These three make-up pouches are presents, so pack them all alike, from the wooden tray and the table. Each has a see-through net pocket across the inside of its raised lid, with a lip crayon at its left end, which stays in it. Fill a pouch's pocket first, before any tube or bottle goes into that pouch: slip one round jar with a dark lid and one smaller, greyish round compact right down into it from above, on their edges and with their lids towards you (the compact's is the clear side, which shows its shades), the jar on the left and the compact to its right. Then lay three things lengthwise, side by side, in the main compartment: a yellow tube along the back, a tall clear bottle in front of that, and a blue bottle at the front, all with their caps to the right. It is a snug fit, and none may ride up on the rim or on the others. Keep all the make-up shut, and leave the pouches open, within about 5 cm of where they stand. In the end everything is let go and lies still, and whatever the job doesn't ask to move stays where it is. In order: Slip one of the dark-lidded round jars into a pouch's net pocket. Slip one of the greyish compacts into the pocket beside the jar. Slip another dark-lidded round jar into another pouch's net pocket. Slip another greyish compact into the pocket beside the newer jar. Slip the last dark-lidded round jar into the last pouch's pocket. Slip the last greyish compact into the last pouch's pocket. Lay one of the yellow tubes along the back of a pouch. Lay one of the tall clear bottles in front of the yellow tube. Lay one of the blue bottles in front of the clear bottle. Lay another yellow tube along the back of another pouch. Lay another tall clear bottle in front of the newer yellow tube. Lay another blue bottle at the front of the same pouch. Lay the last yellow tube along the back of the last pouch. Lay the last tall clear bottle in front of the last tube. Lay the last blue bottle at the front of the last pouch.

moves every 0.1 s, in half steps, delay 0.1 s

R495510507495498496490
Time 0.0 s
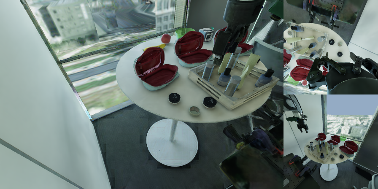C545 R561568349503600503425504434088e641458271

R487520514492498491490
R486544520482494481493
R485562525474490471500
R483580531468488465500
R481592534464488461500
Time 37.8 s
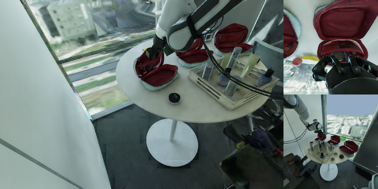C545 R509605427474591534422502437045e599496332

R497528523487496494490
R495528519485496495490
R493526516486496496490
R493520516487496498490
R495516515490496499490
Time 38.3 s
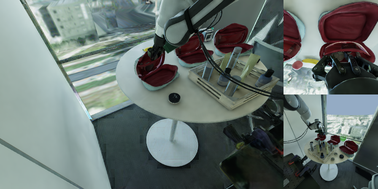C545 R512607428480594528422503437045e600497334

R495514515491496501490
R492514514492496502490
R489514513495496503490
R486514512496496505490
R484516512496496505490
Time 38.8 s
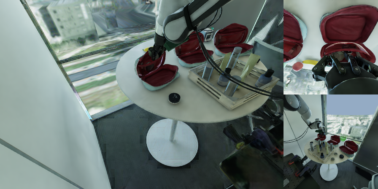C545 R513607428482595526422503437045e600498335

R484516512496496505490
R484516512496498505490
R486514512496498505490
R489512509
R492508507
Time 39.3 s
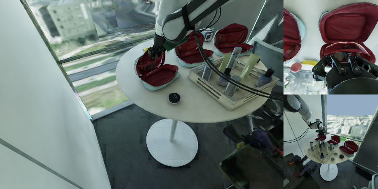C545 R511608429480595524423500436045e600500336

R495502503
hold
R501496497
R502496496
R502496496
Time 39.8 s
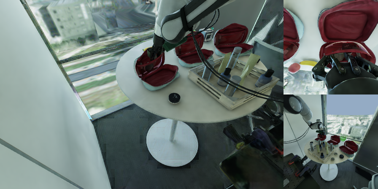C545 R511609430480595524423499436045e600501337

R502496496
R502496496
R502496496
R502496496
R502496496
R502496496
R502496496
R502496496
R502496496
R502496496
R502498496
R503500498
R503502498
R503502498
hold
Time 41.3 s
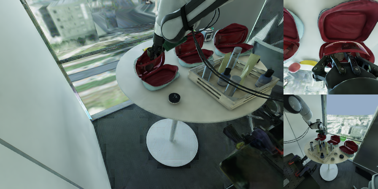C545 R511609430480595524423499436045e600501336

hold
hold
hold
hold
R501502502502500499514
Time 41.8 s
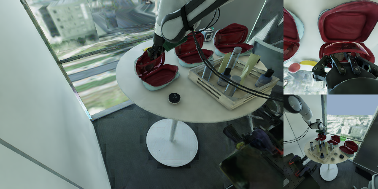C545 R511609430480595523423500436045e600501336

R501500502502500499508
R499500503502500499508
hold
R499490498
R499482494
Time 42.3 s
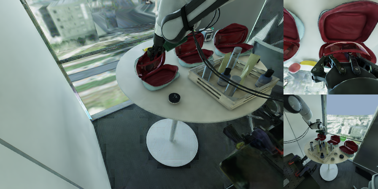C545 R511609430480595524423500436053e600500336

R498464489
R496448486
R500428484
R503414482
R506404478496500498500
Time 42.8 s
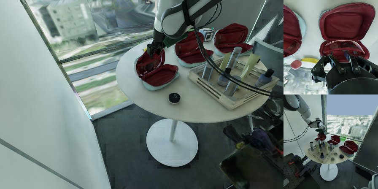C545 R511600429480595525424501435053e601496333

R505400476495498496500
R506424462493490488500
R505452449492482479500
R504488435492474470500
R501512430492468466500
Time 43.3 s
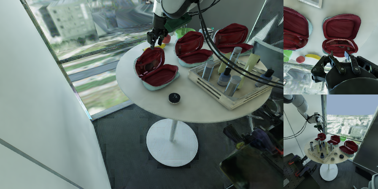C545 R512587422487597521427504432053e603489328

R502528432494464462500
R502532436495462459500
R504532442495460459525
R502530448495460459525
R498532453495460459521
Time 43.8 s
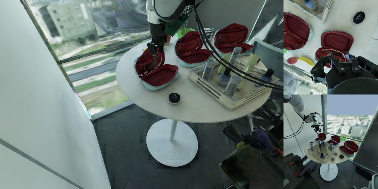C545 R515592405508599513446515417066e598488324

R494534457495460459512
R490538459495460459500
R489540460495462459500
R489540460495462459500
R489540460495462459500
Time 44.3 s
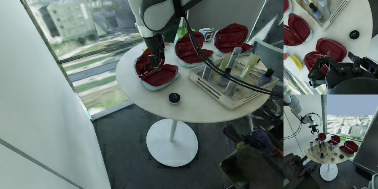C545 R517598391530595512471521407078e592492321

R489538460495462459500
R487538461495462459500
R488538463495462459500
R486540464495462459500
R485542462495462459500
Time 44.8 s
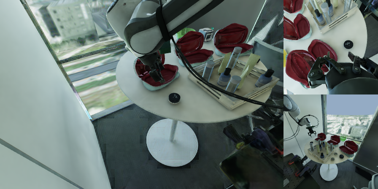C545 R518604378551585516498519402078e583499317

R483542463493462460500
R484542461493462460500
R484542461493462460500
R489538465495462459500
R493534472495466464500
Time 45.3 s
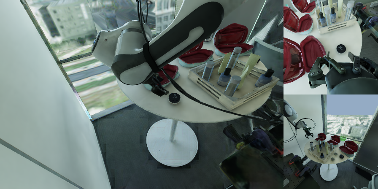C545 R519610365566571524525510404078e575507312

R490528487497474471500
R494524497498478476500
R498520504498480480500
R500520507497482483500
R496516509497486488500
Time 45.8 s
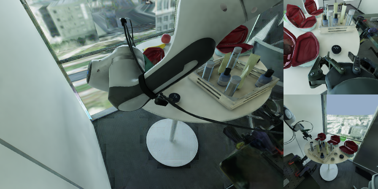C545 R521614360573561532539502408078e571513307

R494516510499490491500
R494518510501492495500
R496520509502494496500
R498522508502494496500
R498522508502494496500
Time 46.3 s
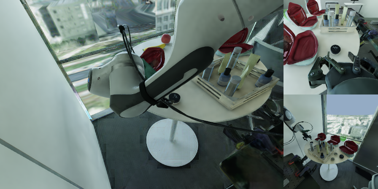C545 R522616359574559533542499409078e570514307

R496520509502494496500
R493516511503494498500
R491512512503494498500
R489510513
R489508513
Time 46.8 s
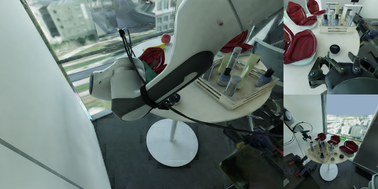C545 R523617358574558534542499409078e569515307

R489508513
R490510510
R491510508
R489506504
R490504503
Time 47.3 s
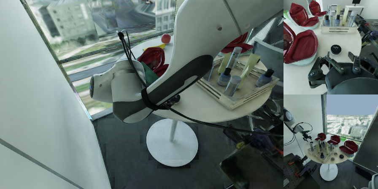C545 R523618360574556537544500410078e569516307

R491502501
R496500500
hold
hold
hold
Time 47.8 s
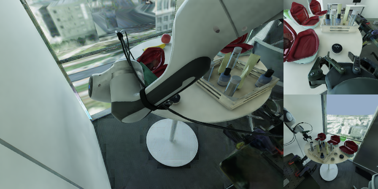C545 R521619360574557537545500410078e569517307

R503500498
R503498498
R503498498
R504498500
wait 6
R506502503
R514504508
R526512513
R538518517
R531516514
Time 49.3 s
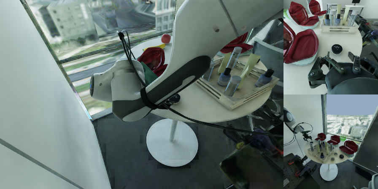C545 R524620361575556535543499410078e569517308

R531518514
R528516512
R527516510503498505500
R521510509503498505500
R518506508504500507500
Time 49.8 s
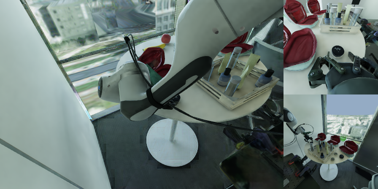C545 R528624363575556535544497410078e570517310

R517504509504500507500
R518504511506500506500
R518506511506500506500
R517508509506500506500
R516510507506500506500
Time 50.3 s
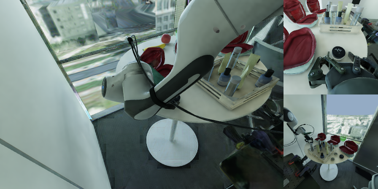C545 R530625364575556534543497410078e571516311

R512506505506500506500
R509502504506498506500
R506498503506498506500
R505496504506500506500
R505496504506500506500
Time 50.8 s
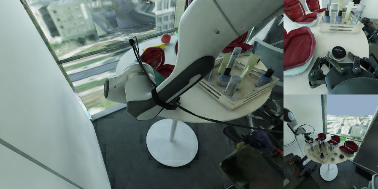C545 R531626365575556534544497410078e571516311

R505496504506500506500
R506496503505500504500
R507496500
R504498500503500501460
R502500499502500499460
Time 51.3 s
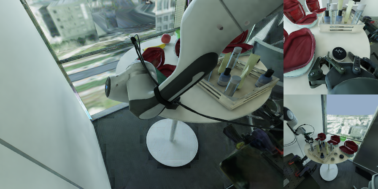C545 R532626365574557536544500410075e572514311

R499502498500500500460
R497502499500498500460
R497502499500500500460
R497502499500500500460
R497502499500500500460
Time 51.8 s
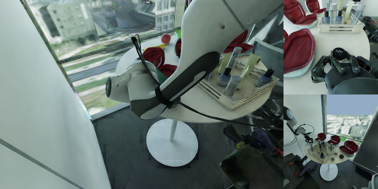C545 R532626365574557536544500410055e572513311

hold
R500488496
R501476490
R502458496502502503490
R504442502501506506490
R516438523505512516490
R527442542508520526490
